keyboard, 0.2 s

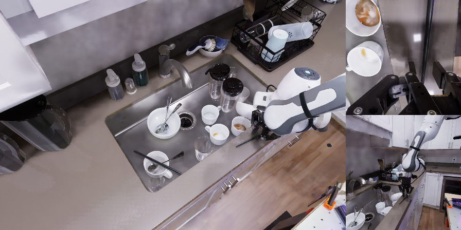R 338 821 423, -11 99 -6, 45 0 -89, 30. Camera 841, 0 85 53, 100 0 0

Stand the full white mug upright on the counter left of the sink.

> z4
